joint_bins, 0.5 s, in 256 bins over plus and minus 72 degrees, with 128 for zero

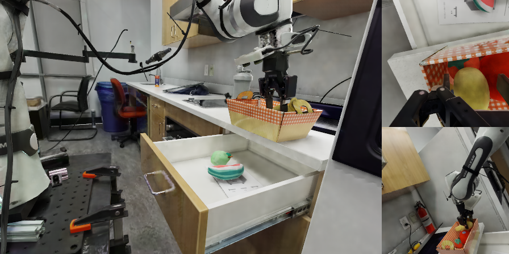R joints 6 23 -9 -104 -2 137 9, 684 -39 298, 16 -10 -98, 15 99 -7, 64. Camera 220 -471 388, 37 89 -27, 93 -37 5

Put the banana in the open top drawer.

128 128 128 128 129 128 128 66
